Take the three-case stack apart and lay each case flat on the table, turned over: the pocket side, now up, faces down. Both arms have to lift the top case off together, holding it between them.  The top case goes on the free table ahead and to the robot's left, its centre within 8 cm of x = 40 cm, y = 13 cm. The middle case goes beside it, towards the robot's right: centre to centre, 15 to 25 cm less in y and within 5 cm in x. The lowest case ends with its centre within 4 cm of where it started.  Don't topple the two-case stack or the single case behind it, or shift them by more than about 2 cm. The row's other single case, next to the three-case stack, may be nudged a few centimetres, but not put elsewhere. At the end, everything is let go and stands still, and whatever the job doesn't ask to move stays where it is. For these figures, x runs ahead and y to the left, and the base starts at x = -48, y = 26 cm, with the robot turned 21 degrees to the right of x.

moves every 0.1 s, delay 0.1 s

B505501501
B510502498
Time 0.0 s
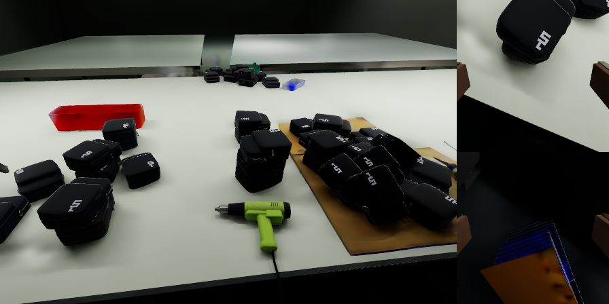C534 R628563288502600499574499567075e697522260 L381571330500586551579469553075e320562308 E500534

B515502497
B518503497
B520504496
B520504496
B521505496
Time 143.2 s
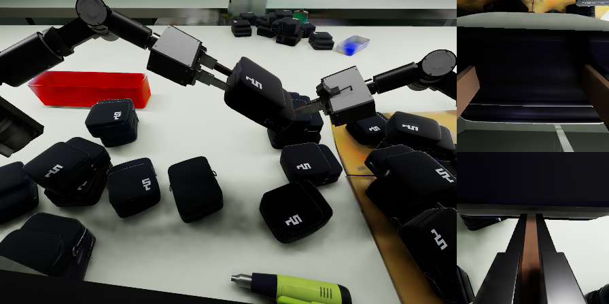C547 R541592370414550510508494599000e667575310 L502569371589546496504500600061e364569344 E506547

R498497499 L503502500 B500500368
R498497499 L503502500 B500500366
R498497499 L503502501 B500500365
R498497498 L502502501 B500500363
R498497498 L502502500 B500500361
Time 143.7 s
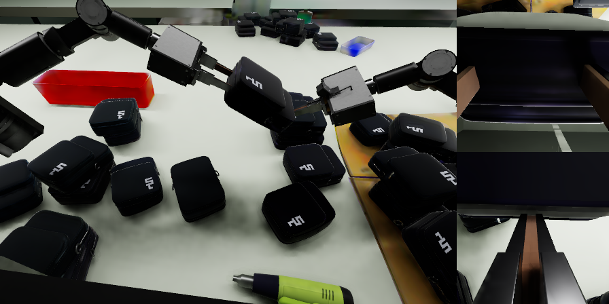C547 R541592370414550510508494599000e667575310 L502569371589546496504500600061e364569344 E506547

R498497499 L502502500 B500500360
R498497499 L503502501 B500500358
R498497498 L503501501 B500500356
R497497498 L502501500 B500500354
R497497499 L503502500 B500500353
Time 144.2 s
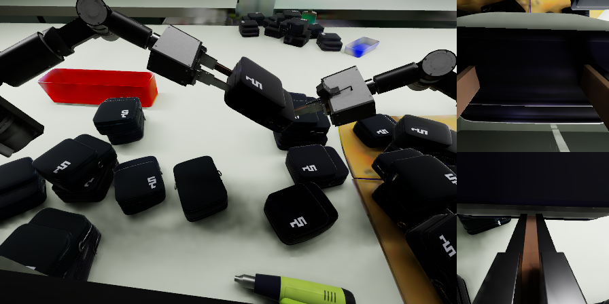C547 R539588367414550511509494599000e665571305 L500565368589546495505500600061e362565343 E506547

R498497499 L502502501 B500500351
R498497499 L503502501 B500500349
R498497498 L503502500 B500500348
R498497498 L503502500 B500500346
R498497499 L503502500 B500500344
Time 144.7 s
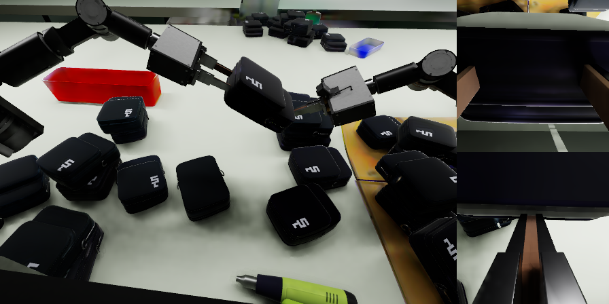C547 R539588367414550511509494599000e665571305 L500565368589546495505500600061e362565343 E506547

R498497499 L503502501 B500500342
R498497499 L503502501 B500500341
R498497498 L502502500 B500500339
R498497498 L502502500 B500500337
R498497499 L502502501 B500500336
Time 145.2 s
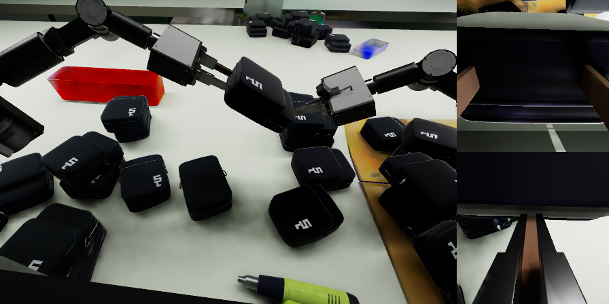C547 R539588367414550511509494599000e665571305 L500565368589546495505500600061e362565343 E506547

R498497499 L503502501 B500500334
R498497499 L503501500 B500500332
R497497498 L503501500 B500500330
R497497498 L502502500495497501500 B500500329
R498497499 L502502501490494501500 B500500327
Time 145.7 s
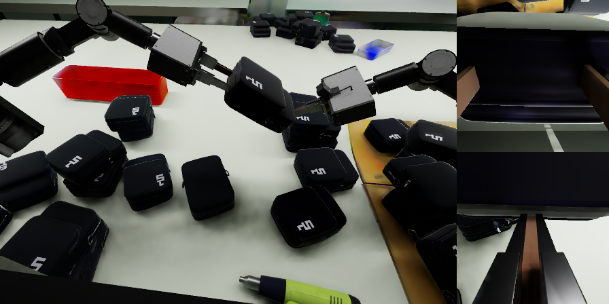C547 R539588367414550511509494599000e665571305 L500565368589546495504502600061e362565343 E506547

R498497499 L502502501483491501500 B500500325
R498497499 L502502500477488501500 B500500324
R498497498 L502502500474487501500 B500500322
R497497498 L502502501473486502500 B500500320
R497497499 L502502501472485502500 B500500319
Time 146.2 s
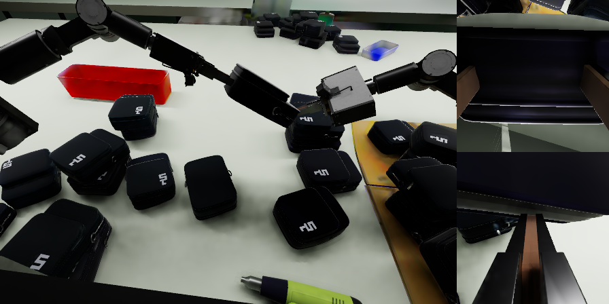C547 R539588367414550511509494599000e665571305 L500565368589546495484540590061e361562342 E506547

R498497499 L502502500472485502500 B500500317
R498497499 L503502500472486502500 B500500315
R498497499 L502502500473486501500 B500500314
R498497499 L502503501473485501500 B500500312
R498497498 L502503500472485502500 B500500310
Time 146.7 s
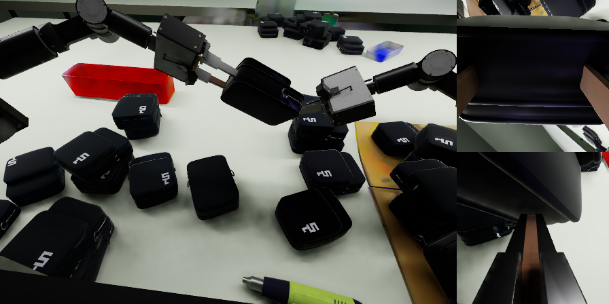C547 R544589366414550511510494599000e669573303 L504566368589546495462578549061e363559342 E506547

R498497498 L502502500472485502500 B500500308
R498497499 L502503500472486502500 B500500307
R498497499 L502503500472486501500 B500500305
R498497499 L502502501473485501500 B500500303
R498497499 L502503500473485502500 B500500302
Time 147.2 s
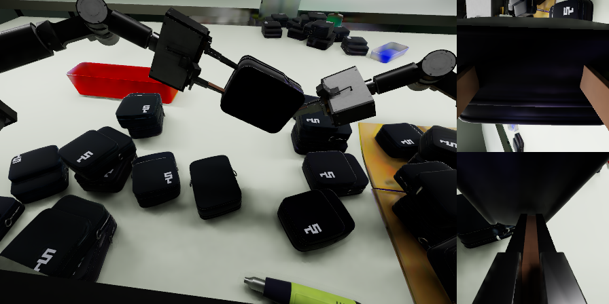C547 R544589366414550511510494599000e669573303 L504566368589546495454588490061e362553341 E506547

R498497499 L502503500472486502500 B500500300
R498497499 L502503500472486502500 B500500298
R498496499 L502503500472485502500 B500500296
R498496499 L502502500472485502500 B500500295
R498497499 L501502500472486502500 B500500293
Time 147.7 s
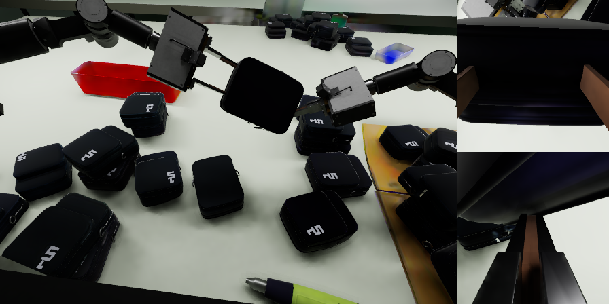C547 R544589366414550511509494599000e669573303 L505566368589546496463566435061e361547340 E506547

R498497499 L501503499473486501500 B500500291
R498496499 L501503499473485501500 B500500290
R498496499 L501503499472486502500 B500500288
R498497499 L501502499472486502500 B500500286
R498497499 L501502499477488502500 B500500284
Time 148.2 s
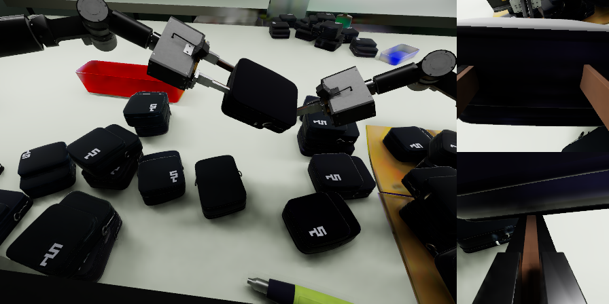C547 R544589366414550511509494599000e669573303 L505566368589546496485521403061e361541339 E506547

R498496499 L501502499483491501500 B500500283
R498497497500501498500 L500505500491498503500 B500500281
R498499495500503496500 L498508501498503506500 B500500279
R498501495499505495500 L498511502501505507500 B500500278
R498502494499506494500 L498514503501506508500 B500500276
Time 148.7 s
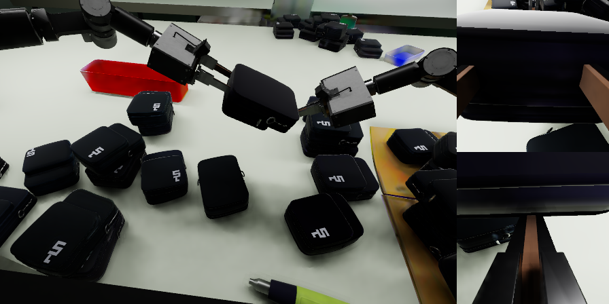C547 R544590365417554514512494599000e669570303 L504568369586551492491500400061e363537338 E506547

R498503494499505494500 L499515503501506508500 B500500274
R498501496500503497500 L501509501501504504500 B500500272
R497501496499503497500 L501510501501504504500 B500500271
R497503495498504495500 L499514502501505506500 B500500269
R497504495499505495500 L500515502502505506500 B500500268
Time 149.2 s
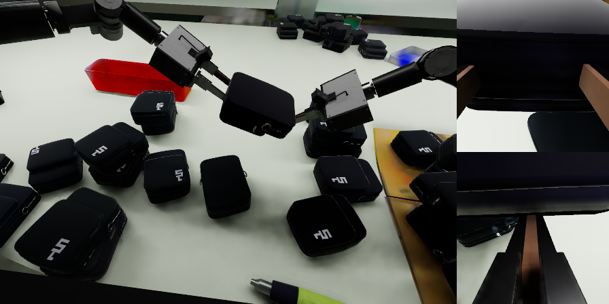C547 R542592363424562519520495598000e668561304 L500573371578561486482500402061e368534341 E506547

R497503495499504496500 L501513501502504505500 B500500266
R497504495499503496500 L501513501501504505500 B500500264
R497505495499504496500 L501514502501505506500 B500500262
R497505495498504496500 L502515502502505506500 B500500261
R497505495498504496500 L501514502502505506500 B500500259
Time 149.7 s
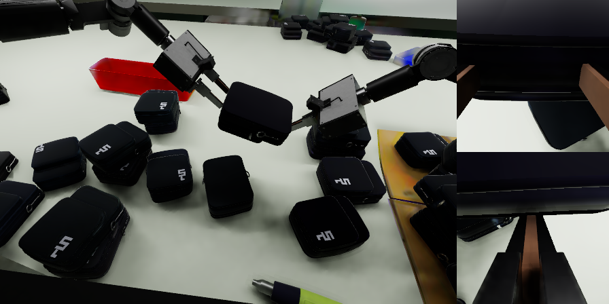C547 R542596361432570523528496596000e666554305 L499580373570569481474500403061e375533342 E506547

R497502497500502498500 L502508500501503503500 B500500257
R497502497500502498500 L503508500501503503500 B500500256
R496505496498504496500 L501512501502504504500 B500500254
R496506495498504496500 L501514501502504505500 B500500252
R496506495499504496500 L501514501502505505500 B500500250
